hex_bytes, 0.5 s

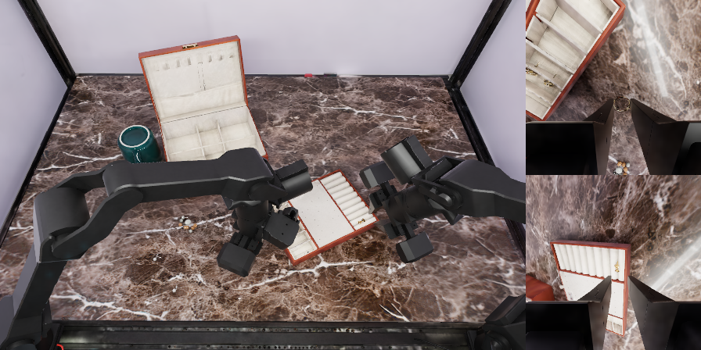R 231 650 353, -22 93 30, 39 37 -84, 19. L -18 685 314, 0 100 0, -40 0 -92, 16. Camera 721, 0 82 58, 100 0 0

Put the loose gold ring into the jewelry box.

800800800800800800C88800800732800800800DEB
